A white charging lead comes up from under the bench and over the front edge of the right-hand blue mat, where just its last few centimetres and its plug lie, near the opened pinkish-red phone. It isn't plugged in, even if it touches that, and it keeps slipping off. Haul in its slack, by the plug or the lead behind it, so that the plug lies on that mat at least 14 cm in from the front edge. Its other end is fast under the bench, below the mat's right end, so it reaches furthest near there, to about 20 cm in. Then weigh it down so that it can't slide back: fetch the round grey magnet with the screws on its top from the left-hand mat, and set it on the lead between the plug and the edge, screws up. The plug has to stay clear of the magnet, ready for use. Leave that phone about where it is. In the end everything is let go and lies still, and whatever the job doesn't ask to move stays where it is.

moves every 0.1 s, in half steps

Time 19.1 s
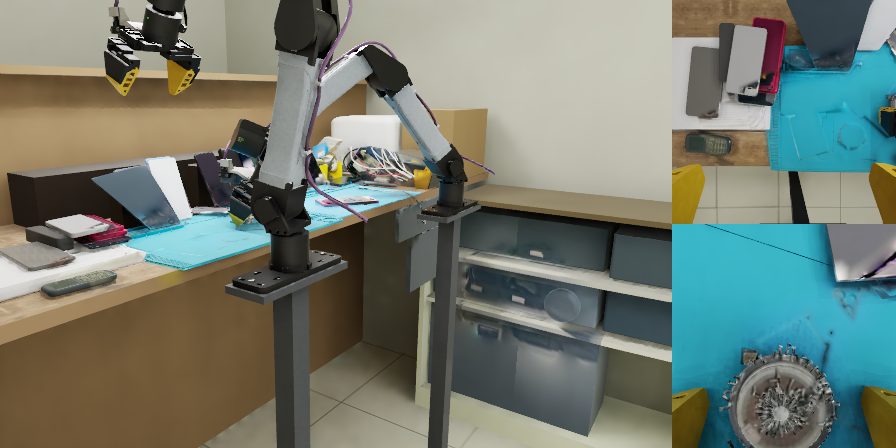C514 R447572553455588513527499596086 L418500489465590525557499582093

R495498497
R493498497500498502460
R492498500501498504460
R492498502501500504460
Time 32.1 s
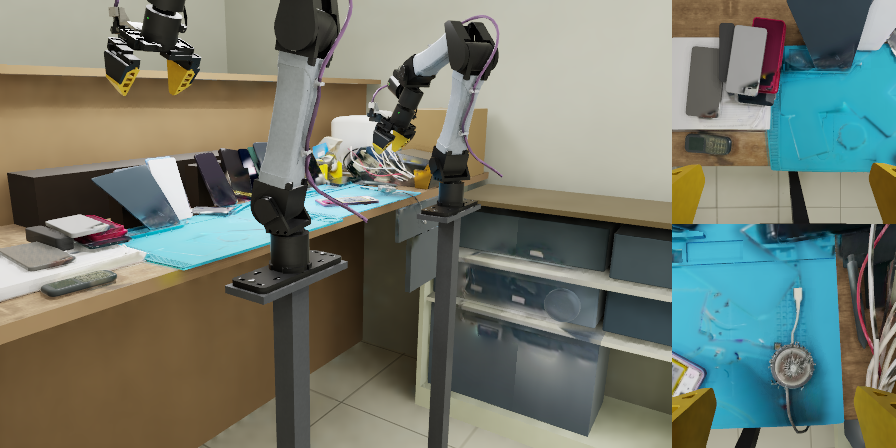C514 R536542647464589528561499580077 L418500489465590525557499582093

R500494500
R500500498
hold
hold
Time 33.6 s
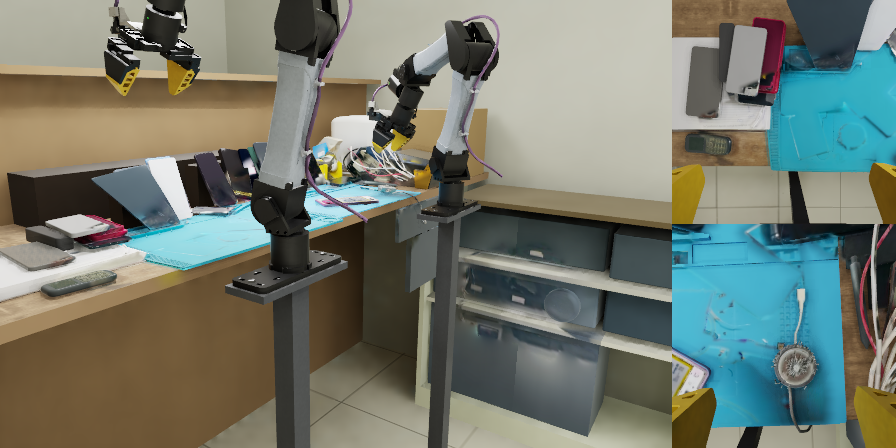C514 R536541647463589527560501580077 L418500489465590525557499582093

done
